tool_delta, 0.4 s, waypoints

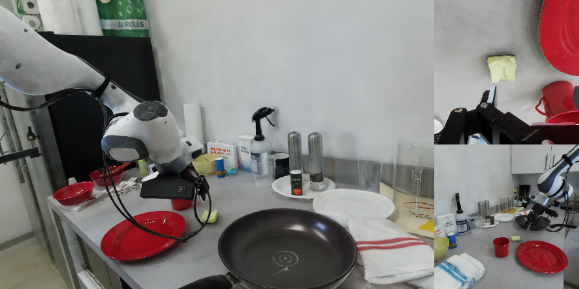R -128 332 727, 7 87 49, -97 -5 24, 84. Camera 441, -3 23 97, 99 12 0

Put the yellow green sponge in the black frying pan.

R483461545503493494500
